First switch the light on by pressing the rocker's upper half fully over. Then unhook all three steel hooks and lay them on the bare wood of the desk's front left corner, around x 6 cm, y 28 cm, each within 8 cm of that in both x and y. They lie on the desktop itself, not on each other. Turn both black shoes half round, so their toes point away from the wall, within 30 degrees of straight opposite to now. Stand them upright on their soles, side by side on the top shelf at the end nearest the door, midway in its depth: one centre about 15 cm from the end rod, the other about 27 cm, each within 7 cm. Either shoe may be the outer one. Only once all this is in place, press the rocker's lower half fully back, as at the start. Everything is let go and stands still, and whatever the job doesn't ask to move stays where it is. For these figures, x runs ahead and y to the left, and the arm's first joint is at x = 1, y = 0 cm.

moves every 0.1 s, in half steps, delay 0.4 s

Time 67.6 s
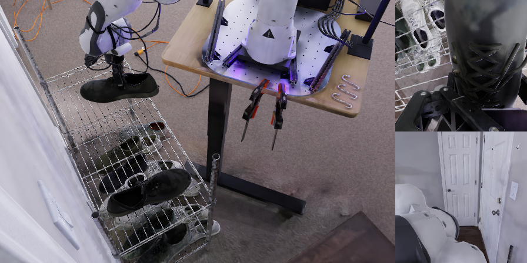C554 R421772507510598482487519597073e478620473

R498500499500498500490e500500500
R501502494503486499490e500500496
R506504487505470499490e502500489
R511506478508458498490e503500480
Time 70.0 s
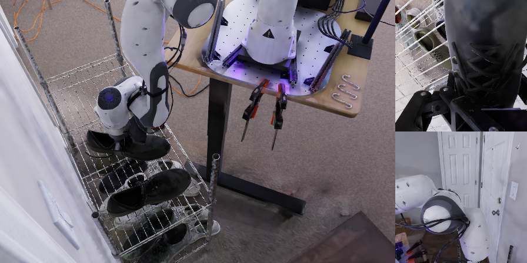C554 R429778436490597520501520402073e489618441

R507500500501492498490e501498498
R502500504
hold
R502500504
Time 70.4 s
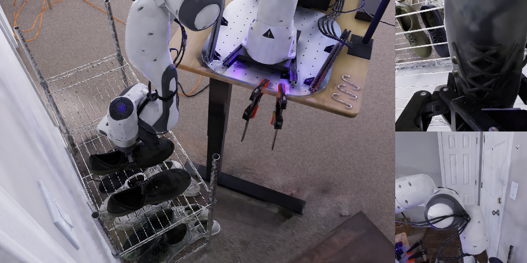C554 R435779424487598515533519408073e491617438

R502500504
R502500504
hold
hold
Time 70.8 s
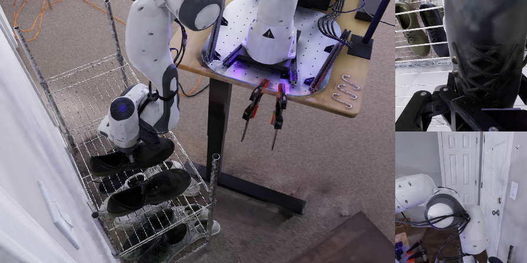C554 R435779423487598515535518408073e491617438

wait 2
R500526500
R500552500
R498558499
R495542497
R493512496
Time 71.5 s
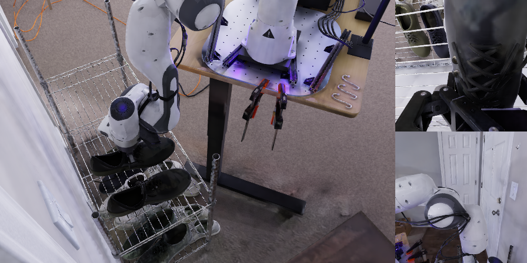C554 R436779424487598515536519408073e491618438

R496504500
R500504500500502500515
R500502500500502500515
R500500500500500500515
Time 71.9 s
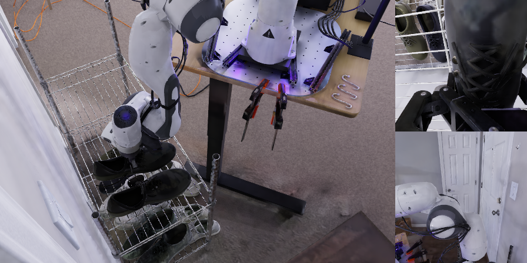C554 R436788424487598515536519409073e491626438

R500498500500500500510
R505470496
R510444492
R513418489
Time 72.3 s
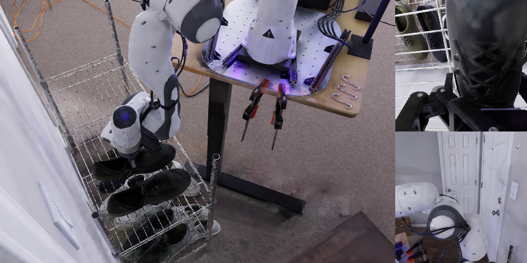C554 R435788424487598515535519408082e491626438

R516416493
R508410498500500500460
R500402500500500500460
R497412501500500500460
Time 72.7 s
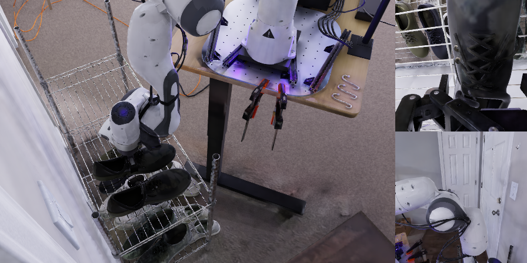C554 R436780422487598515535519408087e492618437

R498430499500500500460
R503472499498500499460
R503498499499500497460
R503510499500500500460
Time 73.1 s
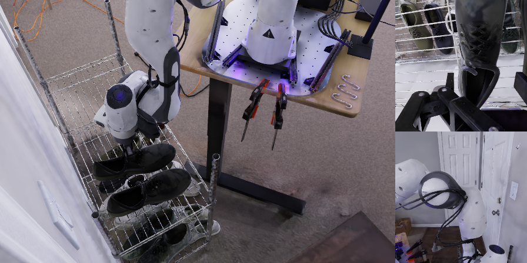C554 R436760421486598515535519408070e494601437

R498506499500500500463
R498502499500500500473
R499502502500500500483
R500502500500500500493
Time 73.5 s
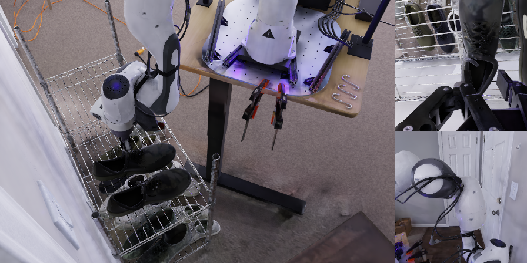C554 R436753421487598515535519408032e496593439

R501502498
hold
hold
hold
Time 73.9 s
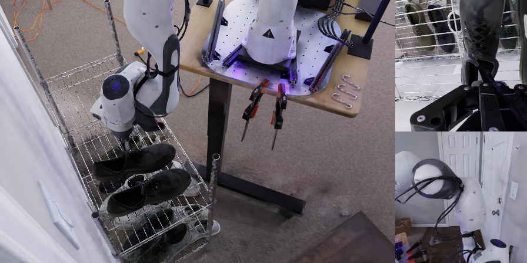C554 R436753421487598515535519408000e496594439

hold
R492480463496496502500e505490499
R478420363485488510500e523462493
R474330243473478521500e548422490
R490368323484486514500e540438492
R508330306482484517500e548432499
R523248228463470529500e559424508
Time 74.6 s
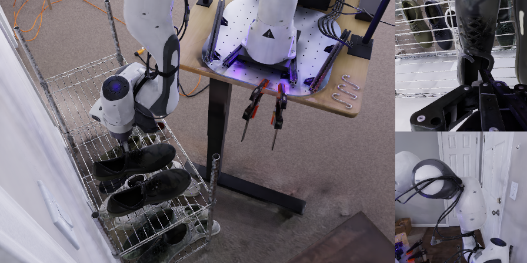C554 R434750413484598511537516409000e497592439

R526284289477480523500e555430505
R562270336488486521500e569424509
R575254311466474526500e556444515
R561298361476484520500e548454513
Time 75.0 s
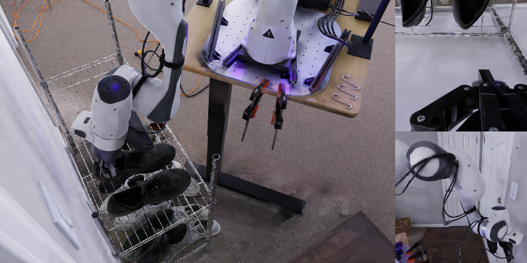C554 R432714364469594487551505414000e506579437

R570338428492494516500e553454516
R544406440484488511500e518484509
R525430459490496508500e513488506
R508486502
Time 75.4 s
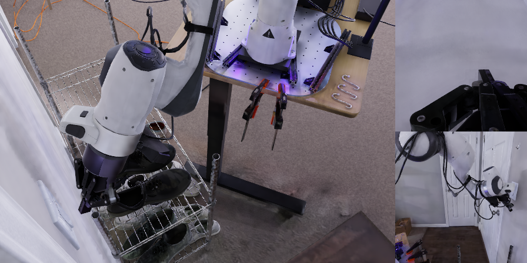C554 R445659321456582464563500422000e519565439

R499512502
R498504499
hold
hold
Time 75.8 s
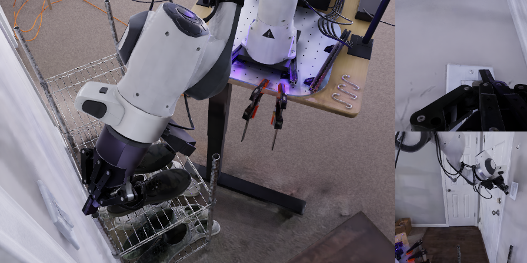C554 R453639311451577458565501424000e526558441

hold
hold
R497500498
R491500495
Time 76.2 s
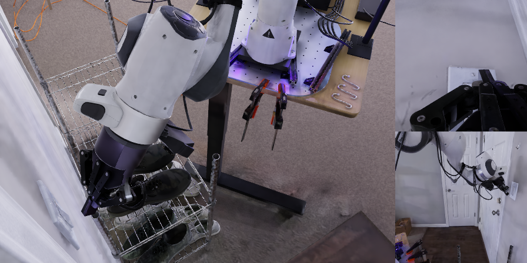C554 R453640311451577458566500424000e525559441

R490500494
R487502490
R487502490
R489500491
R490500494
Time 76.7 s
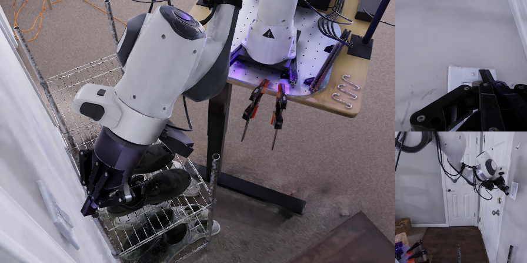C554 R452640311451577458566500424000e525559441

R488500493
R488502493
R491502492
R492502493
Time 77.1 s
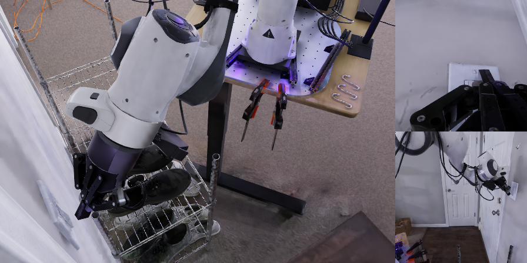C554 R450640309451577458566500424000e524561440

R492498493
R492500493
R491500492
R490502494
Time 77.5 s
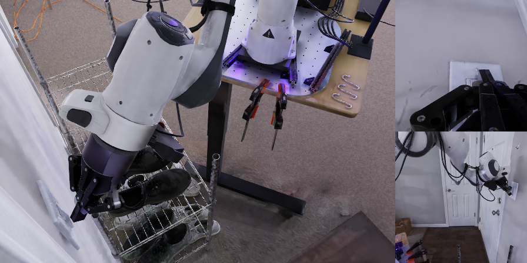C554 R448640309451577458566500424000e523562439

R488502493
R485500491
R500500500
R500500500500500500500
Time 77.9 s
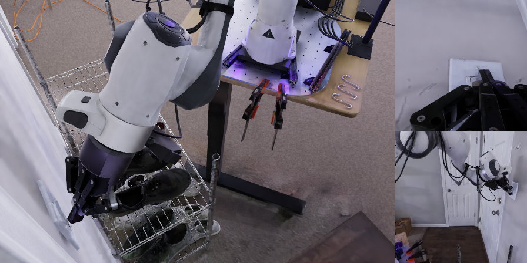C554 R448640308451577458565501424000e522563438

hold
hold
R510490506
R521484512
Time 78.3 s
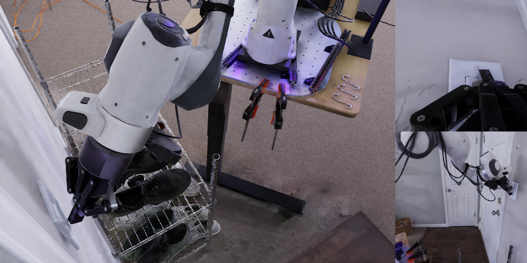C554 R448640308452577459566501424000e522563438

R546460528500500500540
R564442541500500500540
R573432549500500500540
R570436550501502498540
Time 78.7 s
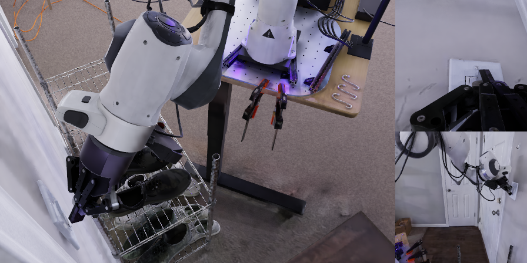C554 R449639308452577459565501424000e524561440

R537470527501500498540
R509496508501500498540
R493512496498500499540
R496504495498500499539
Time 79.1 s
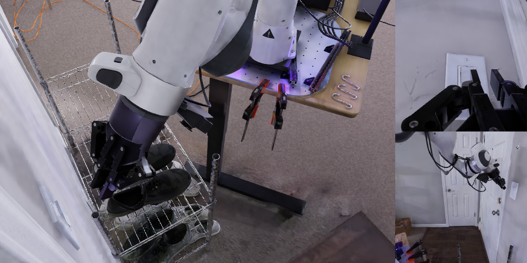C554 R462626316451577459565501424025e533552448

R498496499500500500530
R500498500500500500521
R501500498500500500512
hold
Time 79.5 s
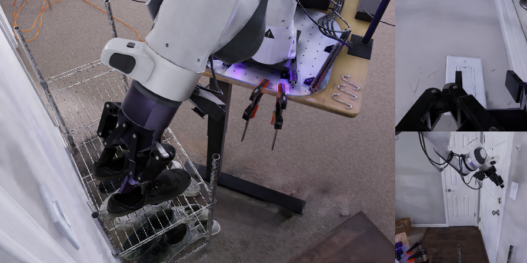C554 R465625318452577459565500424061e536549451

hold
hold
hold
hold
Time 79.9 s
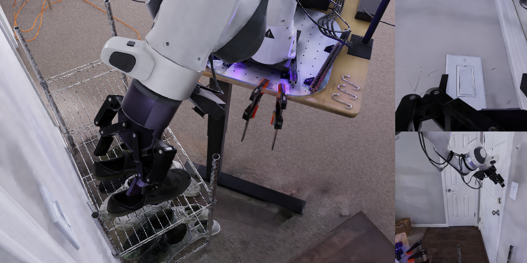C554 R465624318452577459565501424087e536549451

hold
hold
hold
hold
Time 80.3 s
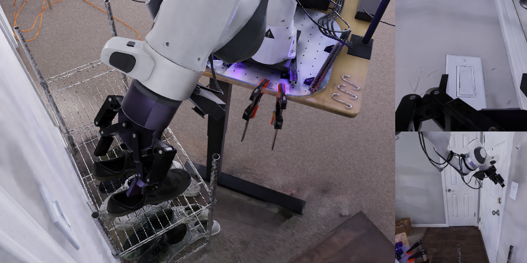C554 R465624318452577459565501424087e536549451

hold
hold
hold
hold
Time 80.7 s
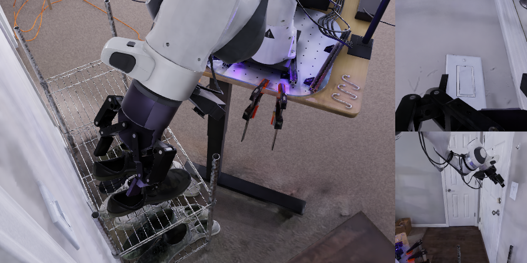C554 R465624318452577459565501424087e536549451

done
